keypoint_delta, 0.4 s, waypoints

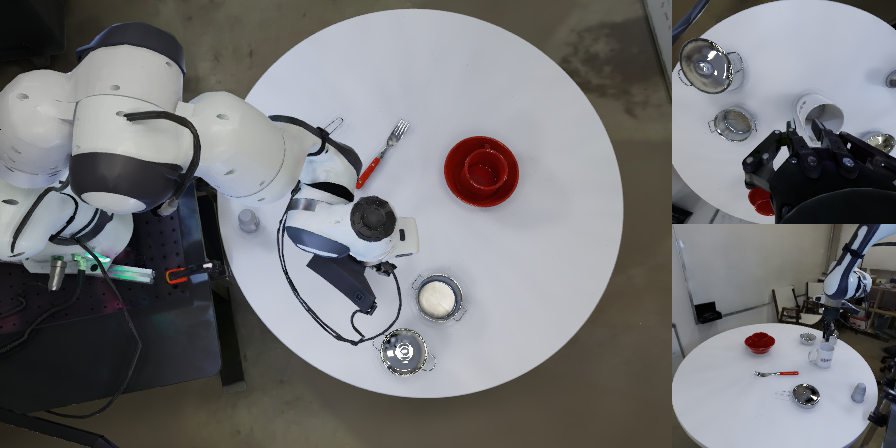R 58 1293 265, 0 100 2, -77 -1 63, 34. Camera 1415, 0 97 25, 100 0 0

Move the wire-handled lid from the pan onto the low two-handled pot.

R424493655485499488514500502
